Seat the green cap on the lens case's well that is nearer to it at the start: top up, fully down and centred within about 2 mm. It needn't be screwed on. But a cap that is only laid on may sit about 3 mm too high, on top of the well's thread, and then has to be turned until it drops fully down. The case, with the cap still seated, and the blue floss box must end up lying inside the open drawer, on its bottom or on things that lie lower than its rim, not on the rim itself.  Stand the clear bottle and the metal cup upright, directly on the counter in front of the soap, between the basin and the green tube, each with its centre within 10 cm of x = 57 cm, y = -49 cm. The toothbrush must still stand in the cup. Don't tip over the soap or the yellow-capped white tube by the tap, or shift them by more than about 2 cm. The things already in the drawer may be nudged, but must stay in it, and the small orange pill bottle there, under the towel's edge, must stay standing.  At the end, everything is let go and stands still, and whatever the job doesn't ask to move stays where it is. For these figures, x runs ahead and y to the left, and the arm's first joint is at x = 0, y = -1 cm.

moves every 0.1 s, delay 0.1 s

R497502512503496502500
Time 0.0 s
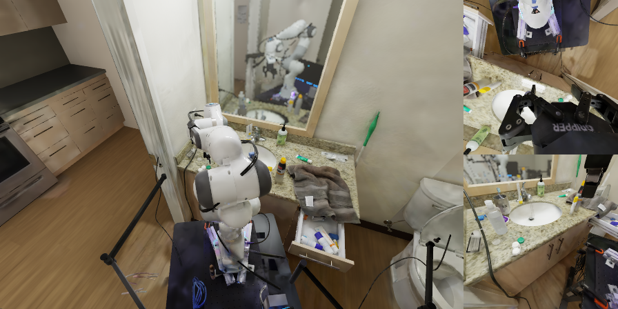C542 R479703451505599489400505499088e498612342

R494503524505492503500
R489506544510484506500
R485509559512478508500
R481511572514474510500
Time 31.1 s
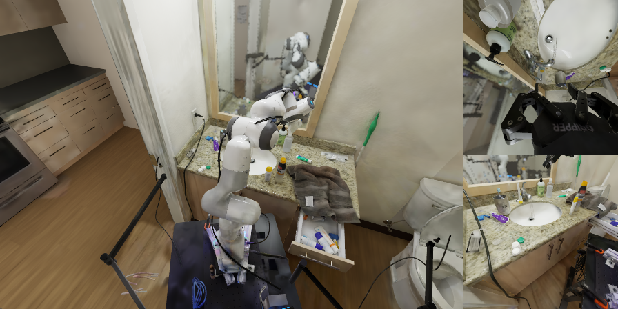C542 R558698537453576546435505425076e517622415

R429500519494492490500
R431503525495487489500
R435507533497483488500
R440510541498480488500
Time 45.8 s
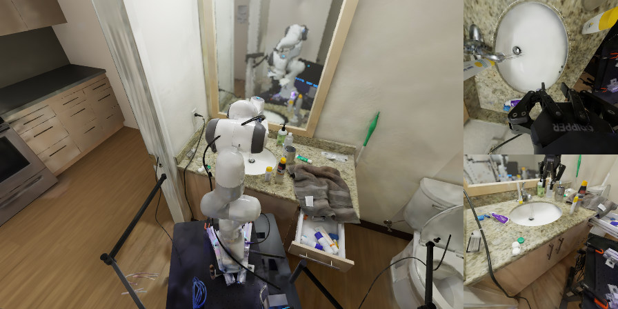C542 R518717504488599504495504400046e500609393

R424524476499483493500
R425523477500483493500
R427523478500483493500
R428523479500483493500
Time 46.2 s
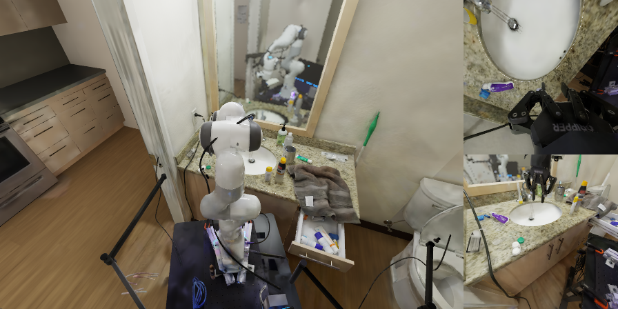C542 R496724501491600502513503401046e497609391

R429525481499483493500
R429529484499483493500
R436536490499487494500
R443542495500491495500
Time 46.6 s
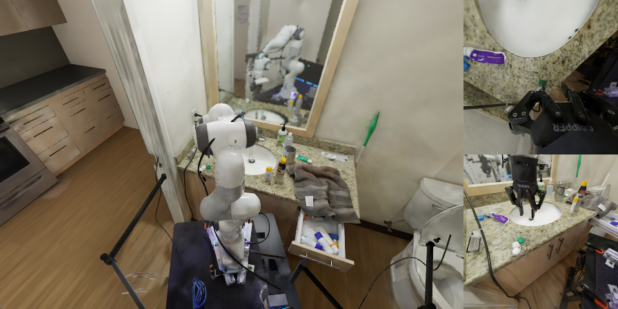C542 R471731496495600500533502406046e492609393

R460541500500496496500
R473537503500499496500
R487523505500501497500
R496511506500501497500
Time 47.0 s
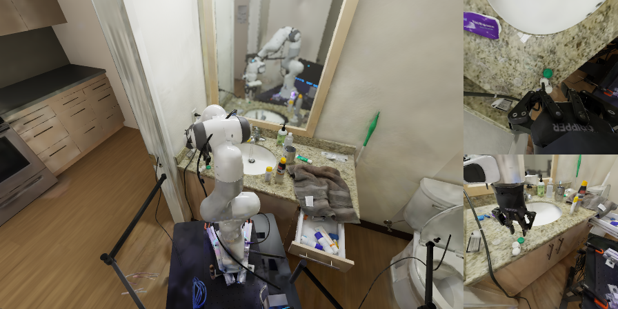C542 R454743494497600500542501409046e488612401

R500503505500501497500
R502499503500501497500
R502498501500501497500
R503499500500502497500
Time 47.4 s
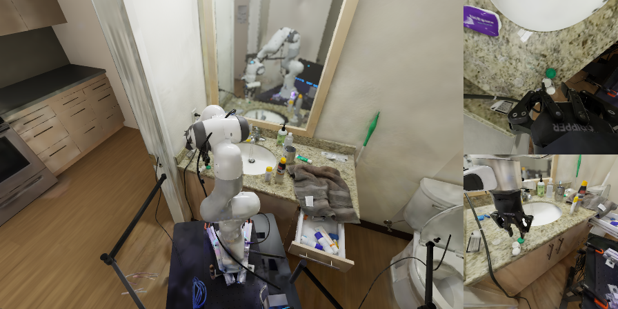C542 R453746496498600500542501409046e487613404

R502500499500501497500
R501500498
R501500498
R501500498
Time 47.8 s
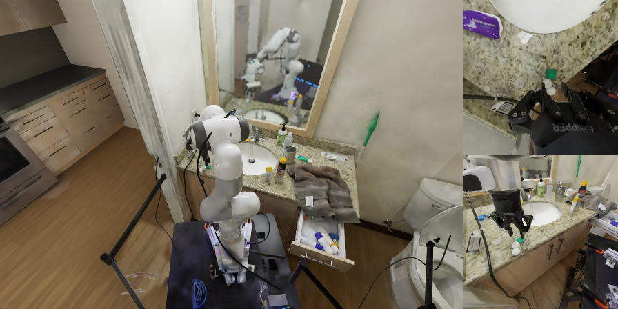C542 R453745496500600501541501409046e487613404

R502500499
R502500499
hold
hold
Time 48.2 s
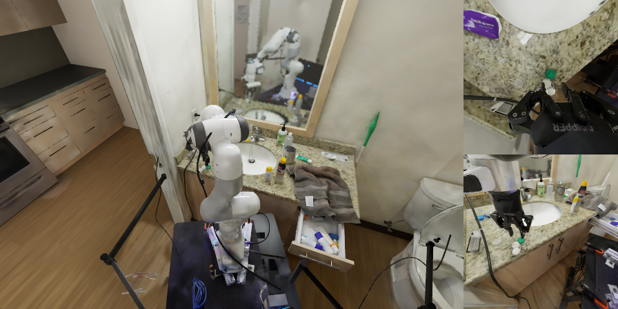C542 R453746496500600500541500409046e487613404

hold
hold
R506508503
R513517506
R512526506
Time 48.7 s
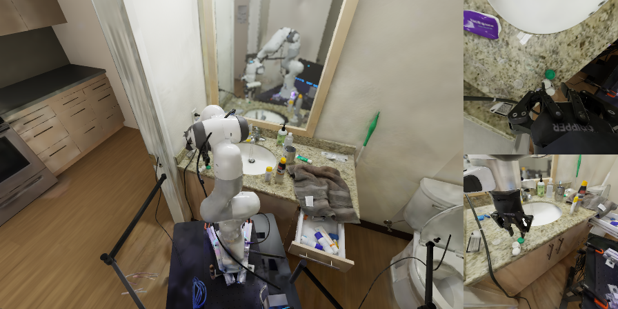C542 R453746496500600500541500409046e487613404

R508532506
R503530507
R500527506
R499517506502499502500
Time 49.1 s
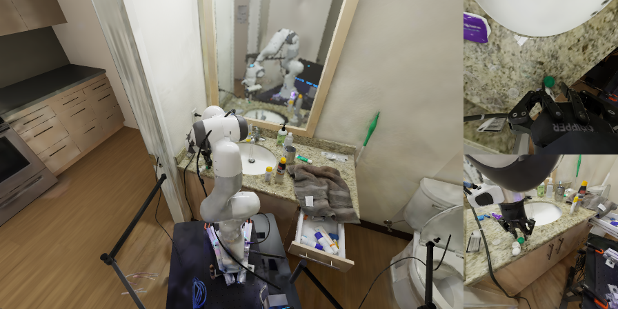C542 R457754496502600498540497408046e486616409

R499508507503499502500
R499503507503499502500
R499501506503499502500
R500500506503499502500
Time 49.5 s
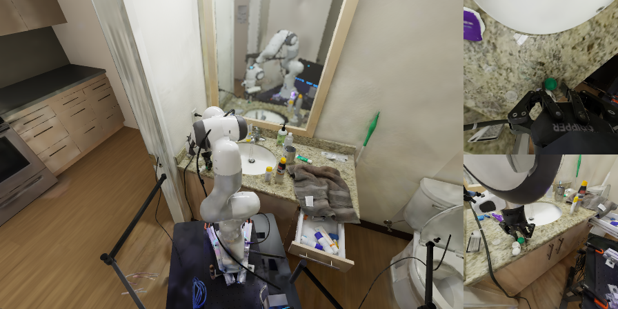C542 R457757496502600497540497408046e486617411

R500501505503499502500
R500501504
R501502501
R500502499
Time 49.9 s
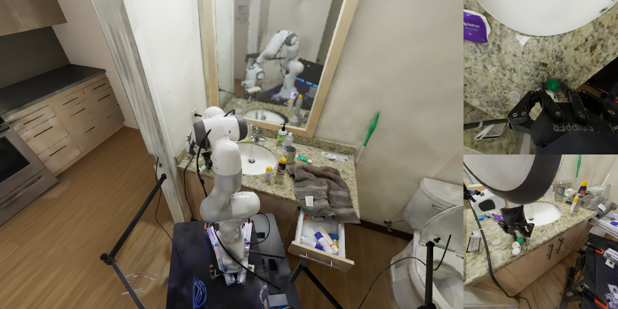C542 R457757498501600499540499408046e486617412

R499501497
R498500496
R498500496
R499499497
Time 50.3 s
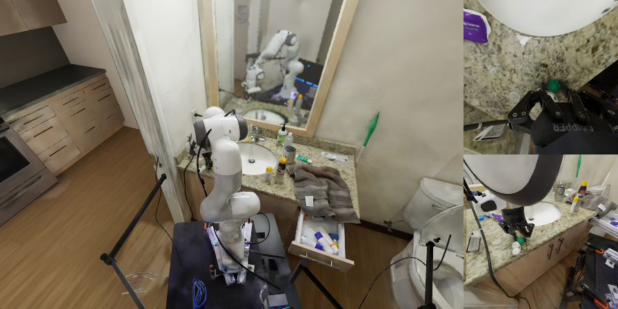C542 R457757498500600500541500409046e486617412

R500498498
R500498499
R500498499
R500498499
R500498499
R500498499500501500460
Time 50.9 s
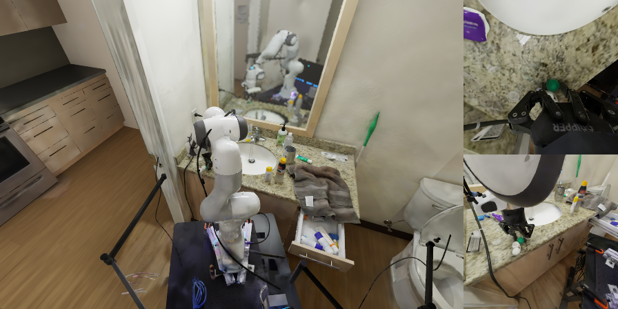C542 R457758497500600500541500409046e486617412

R500498499500501500460
R500498499500501500460
R500498499500501500468
R500499499500501500469
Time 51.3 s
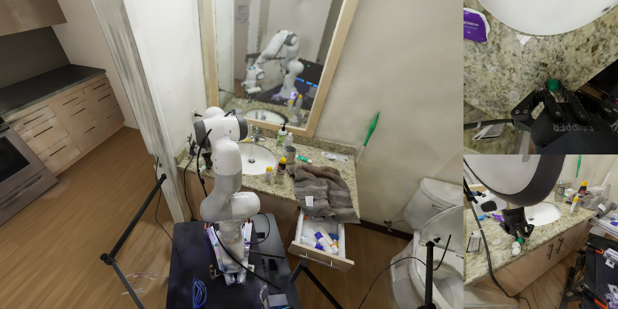C542 R457757497500600500541500409031e486617412

R500500499500500500469
R500500499500500500469
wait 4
R500488501
R500476501
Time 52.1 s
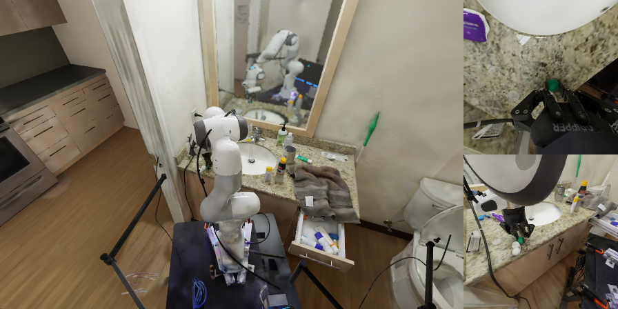C542 R457757497500600500541500409031e487617411

R488469498499502500490
R476466493498502499490
R468472491498503499490
R464479491498504499490
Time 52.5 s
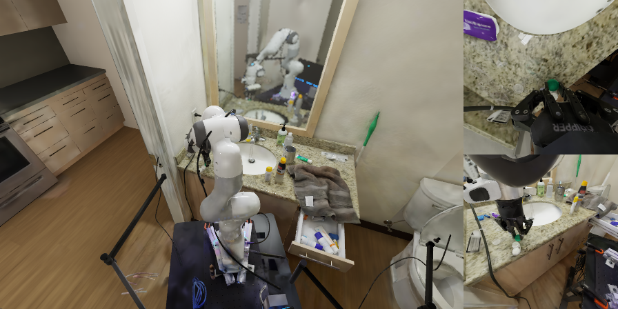C542 R453749497499600502540502408031e487615407

R474489494498504499490
R486495498497503499490
R496499501497503498490
R500499502497502498490
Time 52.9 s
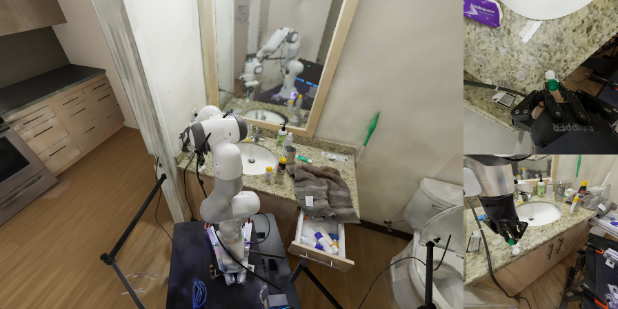C542 R445746495499600502538503408031e485613404

R500499503497502498490
R500499503497502498490
R499500504
R499502504
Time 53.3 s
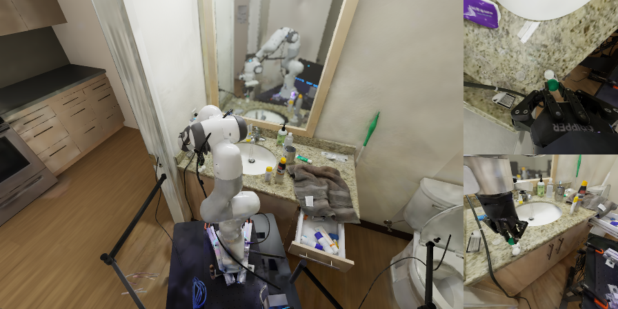C542 R445745495499600501537501407031e485614404

R499504503
R500505502
R501504501
R501501501
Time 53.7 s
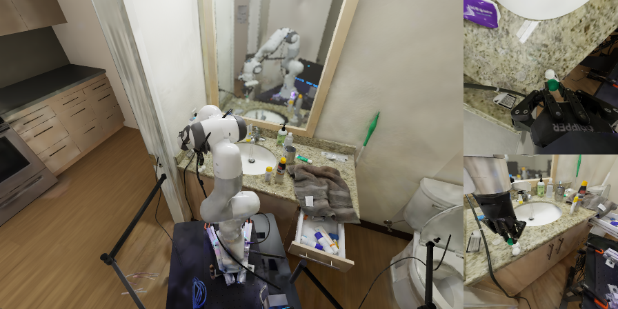C542 R445745495500600499536499407031e485614405

hold
R501498501
hold
hold
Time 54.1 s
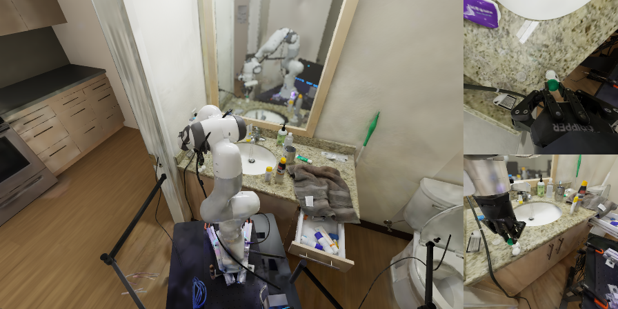C542 R445746496500600499536499407031e485614406

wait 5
R506506501
R512513504
R512520504
R510526503
R505526503
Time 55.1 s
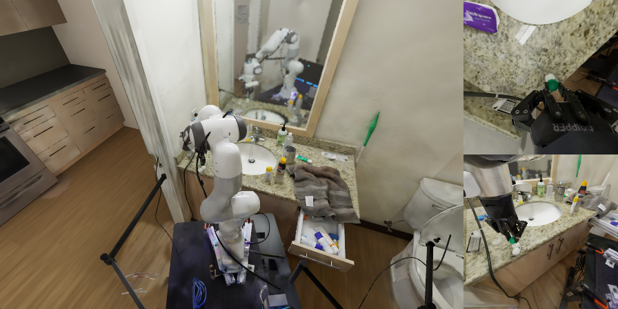C542 R448747496501600499535498406031e485615407

R502524503
R500520503502498502490
R500517503502498502490
R500512503502499502490
